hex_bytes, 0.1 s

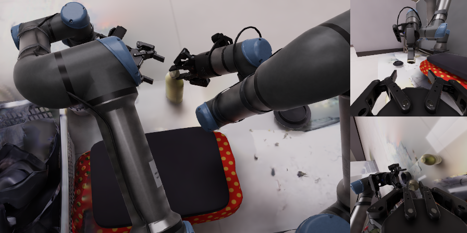R 3 954 720, -68 67 31, 58 74 -34, 31. L -52 972 739, 92 15 -36, -36 -1 -93, 88. Camera 1213, 0 86 51, 100 0 0

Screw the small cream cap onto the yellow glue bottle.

81D81382C79A81882EFFF7BA7E37E58007D87F8000
